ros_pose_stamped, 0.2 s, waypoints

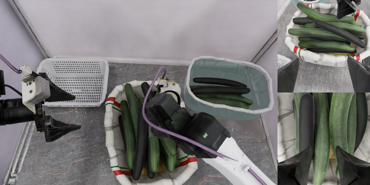R 284 -47 291, 57 19 -80, 12 -98 -14, 44. L 279 191 414, 29 -90 -31, -95 -31 2, 87. Camera 70 20 888, 49 -1 -87, 0 -100 1
right_pose: {position: {x: 0.2844, y: -0.0470, z: 0.2905}, orientation: {x: -0.947, y: -0.038, z: -0.306, w: 0.086}}
right_gripper: {position: 0.0439}
left_pose: {position: {x: 0.2790, y: 0.1906, z: 0.4138}, orientation: {x: 0.660, y: -0.468, z: 0.470, w: 0.351}}
left_gripper: {position: 0.0866}

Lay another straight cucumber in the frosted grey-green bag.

right_pose: {position: {x: 0.2500, y: -0.0282, z: 0.2934}, orientation: {x: -0.947, y: 0.009, z: -0.303, w: 0.103}}
right_gripper: {position: 0.0431}
left_pose: {position: {x: 0.2789, y: 0.1906, z: 0.4138}, orientation: {x: 0.661, y: -0.468, z: 0.470, w: 0.352}}
